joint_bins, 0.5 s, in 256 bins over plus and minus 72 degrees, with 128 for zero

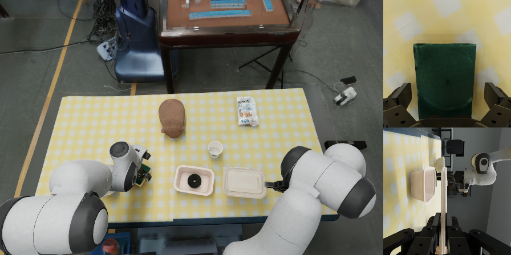R joints -23 38 -36 -128 53 65 48, 293 -387 133, 20 98 -7, 2 7 100, 6. L joints -1 11 -6 -153 1 164 -21, 411 195 33, -1 -1 -100, -53 -85 1, 85. Camera 79 -49 1147, 45 -2 -89, -7 -100 -1

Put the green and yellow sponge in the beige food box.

128 128 128 128 128 128 128 0 129 128 127 128 127 128 130 174
